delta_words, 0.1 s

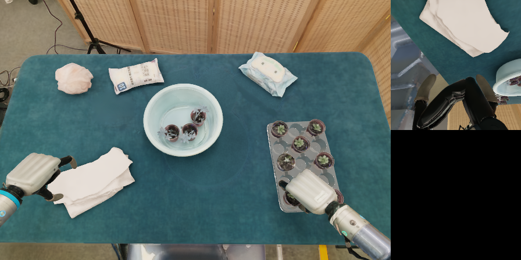R 266 766 96, -20 97 -17, -64 0 77, 51, tips -20 91 124, -36 133 144, -29 81 87, -42 78 75, -55 82 61. L -361 682 131, 50 85 -15, 28 0 96, 70, tips 33 79 128, 49 139 137, 46 76 89, 53 76 66, 69 76 56. Camera 859, -2 93 37, 100 2 0

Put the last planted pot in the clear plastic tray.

R right 5 down 3 tipaway 0 close 13t500500500i500500500 L right 0 tipaway 0 open 3t500501500i500500500
